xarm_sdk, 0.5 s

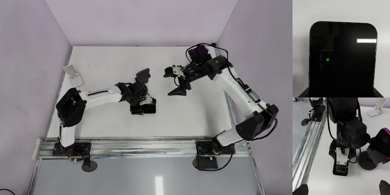R 241 -126 299, -8 80 -59, 99 11 1, 95. L 230 11 51, -1 -35 -94, -100 -1 2, 72. Camera -150 -24 948, 45 1 -89, -1 -100 -1
right.set_servo_cartesian([241.2, -125.7, 298.9, 179.2, -53.5, 96.9])
right.set_gripper_position(850)
left.set_servo_cartesian([230.1, 11.2, 51.4, 179.1, -20.6, -89.0])
left.set_gripper_position(645)

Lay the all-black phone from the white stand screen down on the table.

right.set_servo_cartesian([241.4, -125.7, 299.0, 179.1, -53.5, 96.9])
left.set_servo_cartesian([231.1, 15.4, 19.3, 179.7, -20.3, -87.5])
left.set_gripper_position(276)
